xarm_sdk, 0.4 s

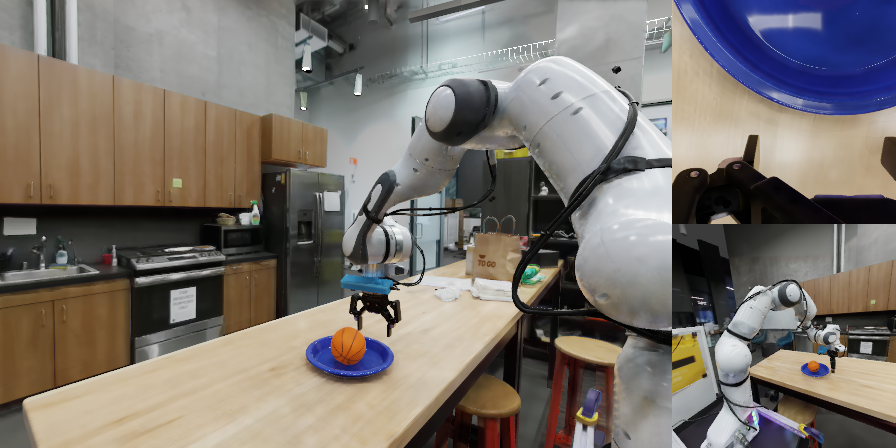R 548 -330 30, -2 1 -100, 99 13 -2, 88. Camera 85 464 392, 61 -79 -6, -79 -61 3
arm.set_servo_cartesian([548.3, -329.6, 29.9, -178.9, -0.8, 97.2])
arm.set_gripper_position(850)

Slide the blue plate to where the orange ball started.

arm.set_servo_cartesian([547.6, -267.8, 10.7, -179.7, 0.0, 96.6])
